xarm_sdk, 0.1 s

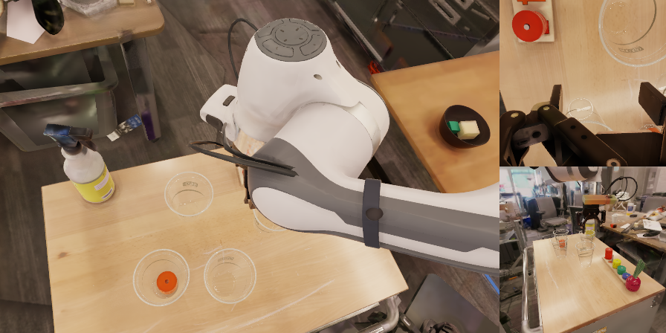R 663 24 148, -1 -3 -100, -85 53 -1, 74. Camera 545 269 704, 21 -43 -87, -70 -69 17
arm.set_servo_cartesian([662.7, 23.9, 148.3, -179.7, -1.5, -122.1])
arm.set_gripper_position(729)

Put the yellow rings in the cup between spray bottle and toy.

arm.set_servo_cartesian([658.3, -53.9, 150.7, -180.3, -0.1, -121.1])
arm.set_gripper_position(730)
